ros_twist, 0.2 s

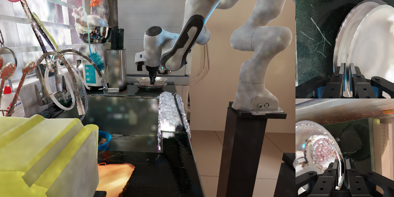R 356 -611 111, 47 -6 -88, -88 11 -47, 8. L 485 -357 72, 5 -62 -78, 6 -78 62, 6. Camera 432 704 296, 7 -95 -29, -100 -7 0

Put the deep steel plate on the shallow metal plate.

right_twist: {linear: {x: 0.000, y: 0.000, z: 0.000}, angular: {x: 0.00, y: 0.00, z: 0.00}}
right_gripper: {position: 0.000}
left_twist: {linear: {x: 0.000, y: 0.000, z: 0.000}, angular: {x: 0.01, y: -0.01, z: -0.01}}
left_gripper: {position: 0.021}
